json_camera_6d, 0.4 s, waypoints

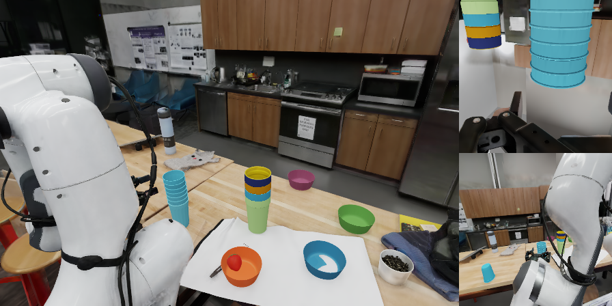R -249 100 832, 85 -33 40, -51 -36 78, 88. Camera 653, -4 -90 -43
{"arm": {"position": [-0.249, 0.100, 0.832], "rotation": [0.110, 0.874, 0.473, -0.508, -0.360, 0.783], "gripper": 0.088}}

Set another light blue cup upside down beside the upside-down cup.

{"arm": {"position": [-0.182, 0.073, 0.864], "rotation": [0.112, 0.874, 0.473, -0.505, -0.360, 0.784], "gripper": 0.088}}
